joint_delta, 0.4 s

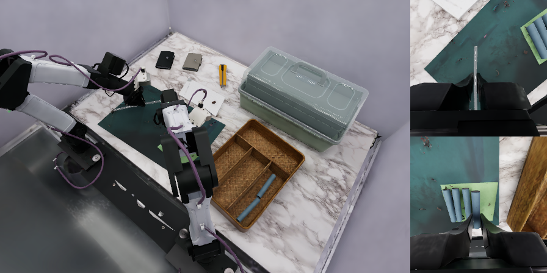R joints 53 110 77 -46 18 57, 240 -17 55, 34 -3 -94, -9 -100 0, 17. L joints 0 75 30 -6 27 30, 288 253 57, 56 -44 -70, -63 -78 -1, 6. Camera -58 -349 831, 41 32 -85, 62 -79 0

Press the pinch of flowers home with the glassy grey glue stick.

R502523474539499501492 L499538461556499500494
